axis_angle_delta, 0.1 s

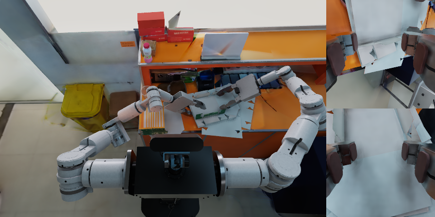R 582 -377 55, -2 67 -75, 100 3 0, 101. L 481 -190 97, 10 -65 -75, 12 -74 66, 102. Camera -125 28 1280, 47 2 -88, 0 -100 -2

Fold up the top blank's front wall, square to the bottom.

right position: -0.1 -0.1 -0.2; rotation: -0.62 -0.78 -0.03 0.2; gripper: 10.0
left position: -0.2 -0.1 0.1; rotation: -0.83 -0.11 -0.55 0.5
